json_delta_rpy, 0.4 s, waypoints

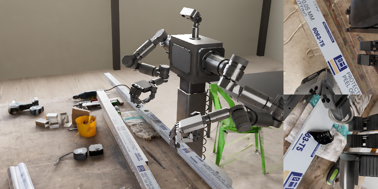R 291 -150 92, 19 16 -97, -98 0 -19, 8, tips -62 -81 123, -60 -94 118, -35 -109 116, -6 -90 63. L 256 438 100, -29 -6 -96, 95 6 -29, 71, tips -58 72 136, -71 150 129, -51 179 130, -11 105 32. Camera 943 1678 861, -32 -88 -34, -94 34 0

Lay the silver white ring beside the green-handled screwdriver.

{"right": {"position": {"x": 3.7, "y": -22.1, "z": 2.8}, "rotation": {"roll": -0.4, "pitch": -0.4, "yaw": -2.2}, "thumb": {"thumb_x": -0.1, "thumb_y": 0.0, "thumb_z": 0.0}, "index": {"index_x": 0.0, "index_y": 0.0, "index_z": 0.1}, "middle": {"middle_x": 0.0, "middle_y": -0.2, "middle_z": 0.2}, "ring": {"ring_x": 0.0, "ring_y": -0.1, "ring_z": 0.2}}, "left": {"position": {"x": 0.0, "y": 0.0, "z": -0.1}, "grip": 0.57, "thumb": {"thumb_x": 0.1, "thumb_y": 0.6, "thumb_z": -0.4}, "index": {"index_x": 0.1, "index_y": -0.2, "index_z": 0.0}, "middle": {"middle_x": 0.3, "middle_y": -0.6, "middle_z": 0.0}, "ring": {"ring_x": 0.3, "ring_y": 0.0, "ring_z": 0.8}}}
